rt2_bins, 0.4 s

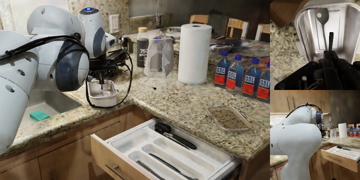R 709 532 103, 32 25 -91, -73 67 -8, 4. Camera -6 -350 553, 66 63 -40, 69 -72 0

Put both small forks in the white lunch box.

0 128 128 102 128 128 128 255
